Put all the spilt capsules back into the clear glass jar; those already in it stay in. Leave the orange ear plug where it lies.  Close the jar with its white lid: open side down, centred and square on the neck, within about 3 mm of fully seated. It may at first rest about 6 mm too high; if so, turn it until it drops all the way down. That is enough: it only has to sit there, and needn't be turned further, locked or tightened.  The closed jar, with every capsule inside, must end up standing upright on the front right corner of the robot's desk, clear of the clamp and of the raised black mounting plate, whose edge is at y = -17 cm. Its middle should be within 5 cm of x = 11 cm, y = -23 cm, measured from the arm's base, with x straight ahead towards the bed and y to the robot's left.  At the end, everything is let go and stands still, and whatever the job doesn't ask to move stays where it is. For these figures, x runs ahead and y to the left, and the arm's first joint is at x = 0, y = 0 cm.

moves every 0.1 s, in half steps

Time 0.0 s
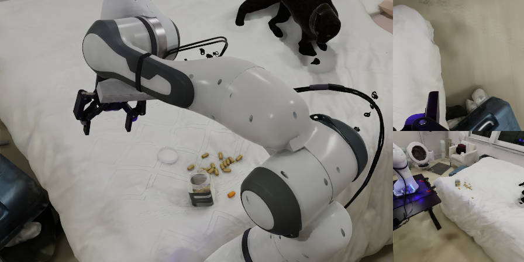C542 R453724497480597487410477463088e543667414

R513504511501500498482
R526508525503500497482
R548514544506500492486
R566520560508498492500
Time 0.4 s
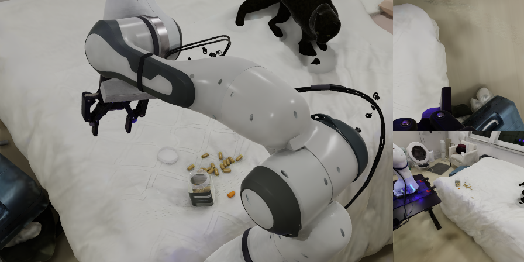C542 R456725499482598488410479463070e543667414

R564520561508498492500
R567522564508498492500
R569522566510496491500
R573522571510496489500
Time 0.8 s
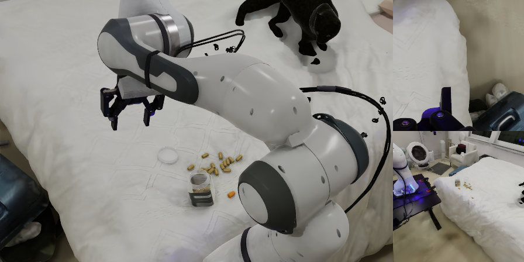C542 R466728508487599492409485462070e543667415

R575522573510496489500
R577522572510496489500
R577524572512496489500
R577524572512496489500
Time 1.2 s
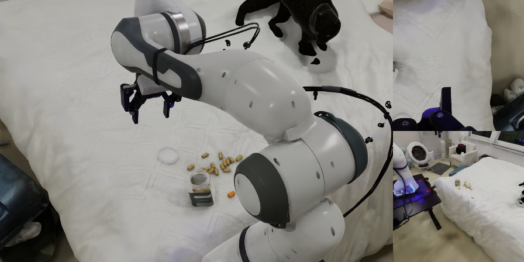C542 R477731518492600496409492460070e542666417

R576524570512496489500
R576522570510496489500
R577522572510496489500
R577522572510496489500
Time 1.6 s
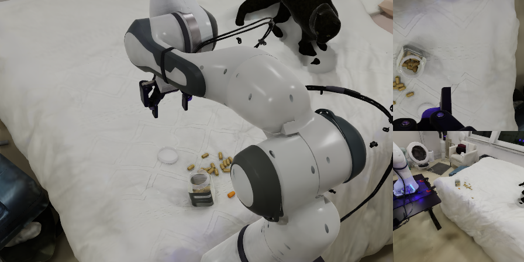C542 R486734527497600501409497460070e541666419

R577522572510496489500
R577524572510496489500
R577524572510496489500
R577522572510496489500
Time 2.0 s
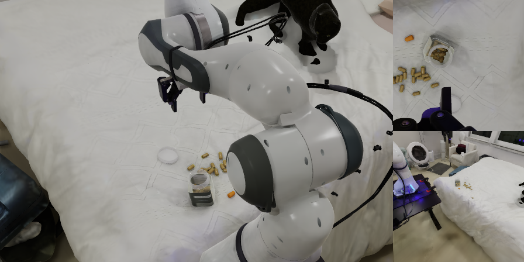C542 R498738538502600506409505459070e540665422

R576522570510496489500
R576522570512496489500
R577522572511496487500
R579522572509496487500
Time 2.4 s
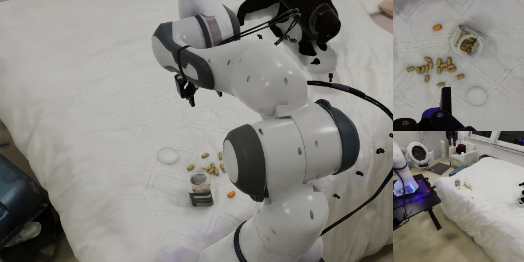C542 R509742548508599511409512459070e539665426

R578522570509496487500
R574520569510496489500
R556512554506496492500
R549510548506496492500
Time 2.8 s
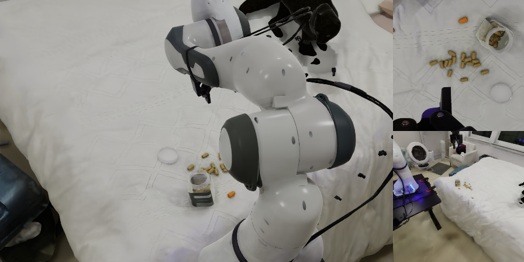C542 R519746556512598515410517459070e538665430

R544506545506496492500
R544502545506496492500
R541502542504496493500
R536500537502498493500
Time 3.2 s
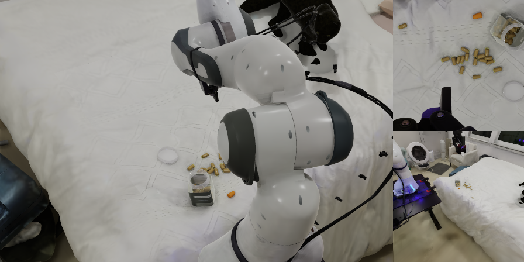C542 R523747560514598517411520459070e537664432

R528498532503498495500
R525496529503498495500
R523496529503496495500
R525496527503496495500
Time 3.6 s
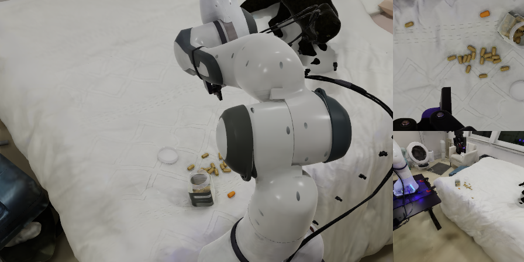C542 R526748563515597518411521460070e537664434

R525496527503496495500
R525496527503498495500
R522494524
R517494521
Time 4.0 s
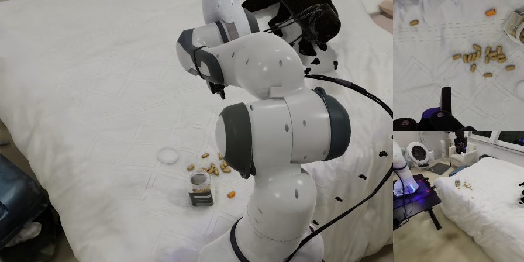C542 R528749565516597519411523460070e537664436

R514492517
R512492516
R512492514
R512492514
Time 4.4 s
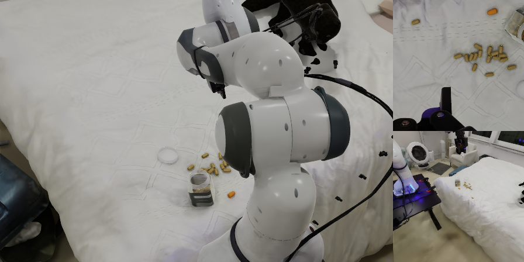C542 R528748565517597519412523460070e537664436

R509494512
R506496509
R503498505
hold
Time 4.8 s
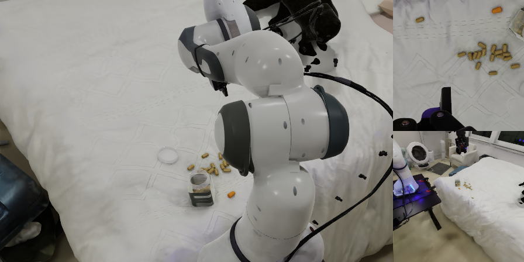C542 R529748567517597520412524459070e536665437

hold
hold
hold
R499514502500506502460
R496528509500512502460
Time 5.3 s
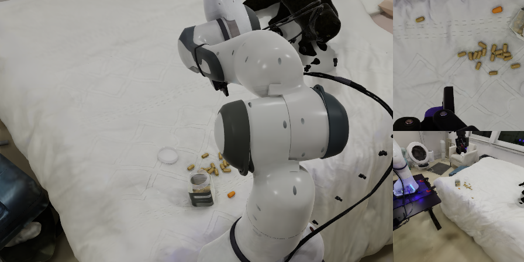C542 R529748567517597519412524459061e536665438

R493556520499524504461
R489578529499534506471
R488572528499532506482
R487576532500534508492
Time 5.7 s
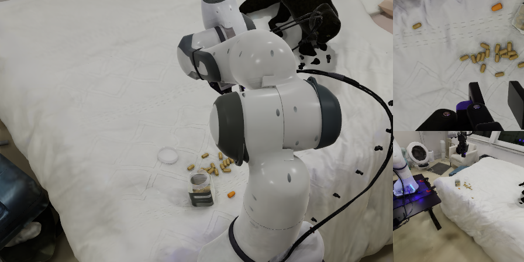C542 R529757571518597517407523470027e534665444

R486576534500538510500
R485570532500538510500
R482576535498542511500
R480582538498544511500
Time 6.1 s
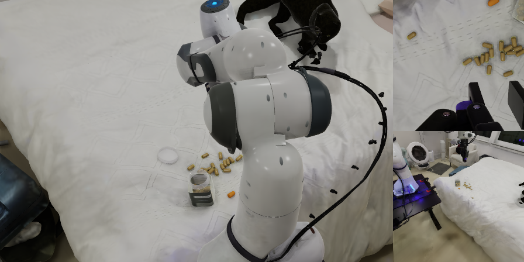C542 R528768575518597514403520485027e532667453

R480574536500540510500
R480580538500542510500
R481582540501544512500
R482574535498540511500
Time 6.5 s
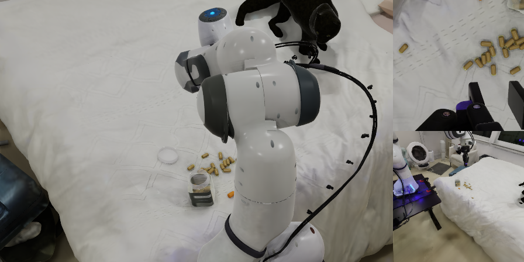C542 R526780580517598511401517503027e529670463

R482578537498542511500
R483582539498544511500
R482576537500542510500
R483580539500542510500
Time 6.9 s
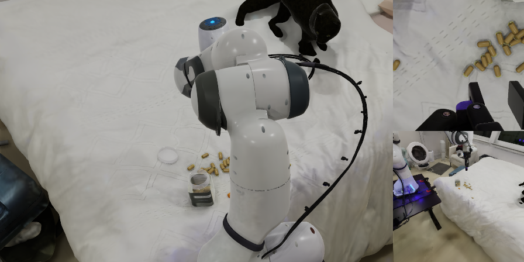C542 R525791584515599508403514518027e527674472

R481582542500544510500
R482574537500540510500
R483578539500542510500
R481582542500544510500
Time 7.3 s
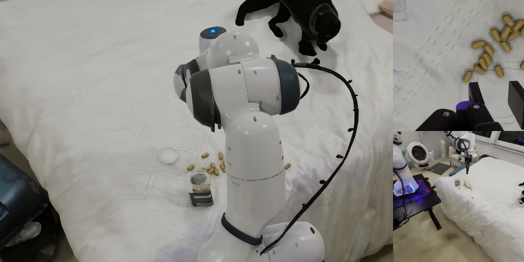C542 R524804590512599506408509537027e524681482

R483574539500542508500
R482578543498542509500
R479580548498544511500
R480572546500542510500
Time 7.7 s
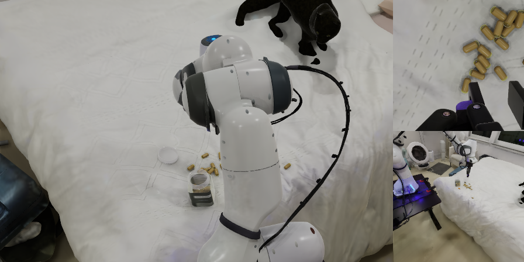C542 R522815595510599503416507553027e522689491

R480574552500542510500
R478576555500544510500
R478568553500542508500
R475572557498542509500
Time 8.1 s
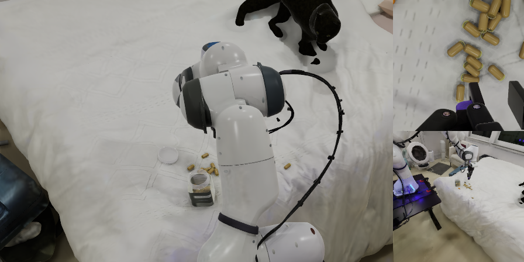C542 R521826602507600502426504567027e520699499

R475572557498544511500
R476568555498542511500
R478562546496538509500
R479552540496534507500
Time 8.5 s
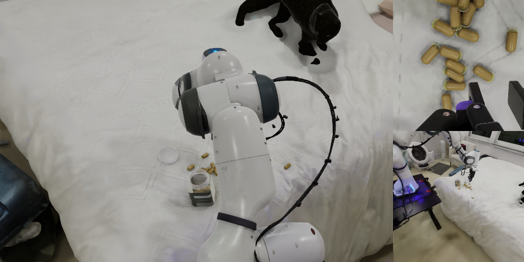C542 R519836609504600503438501579027e519710505

R477542532496528507500
R477532526496526507500
R480524519494522508500
R482516512494518508500
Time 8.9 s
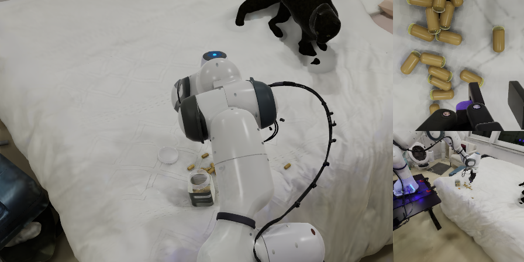C542 R518841613503600502445500584027e519717508

R484514510496518507500
R483514508496518507500
R483514506493518506500
R483514506493516506500
